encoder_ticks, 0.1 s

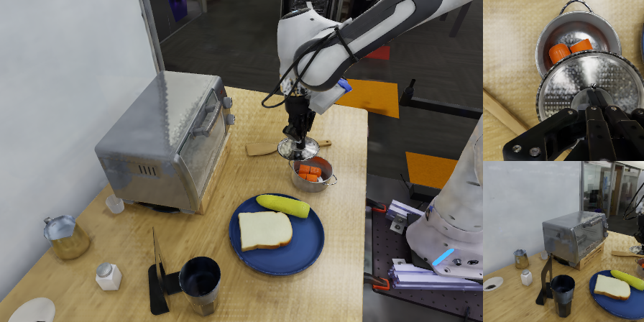R joints -13 -8 -2 -142 0 125 7, 393 -107 130, -18 5 -98, 39 92 -3, 3. Camera 365 550 653, 22 -70 -68, -95 -30 0
1896,1956,2026,428,2053,3466,2131,3

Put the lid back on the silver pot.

1891,1859,2022,285,2047,3584,2124,0
